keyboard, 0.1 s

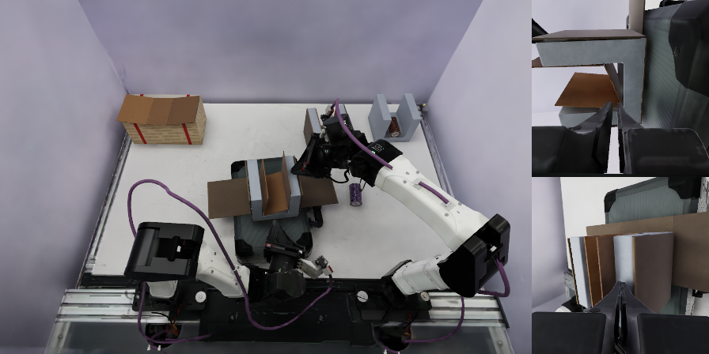R 64 702 477, -56 66 51, 77 64 2, 0. L 14 802 357, 25 9 96, -1 100 -9, 8. Camera 949, -2 84 54, 100 2 0

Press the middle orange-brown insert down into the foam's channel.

R> f1
